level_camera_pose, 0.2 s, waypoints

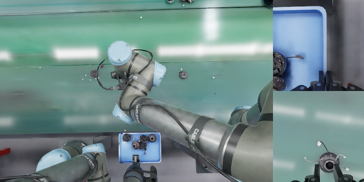R -60 813 225, 0 100 0, -98 0 -20, 25. L -10 884 -183, 9 98 16, 2 16 -99, 6. Camera 862, -2 98 19, 100 2 0
R485703306500600500402500480025 L497721204509598516502516401006

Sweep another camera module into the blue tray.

R482703318500600500402500481024 L497721204509598516502516401000
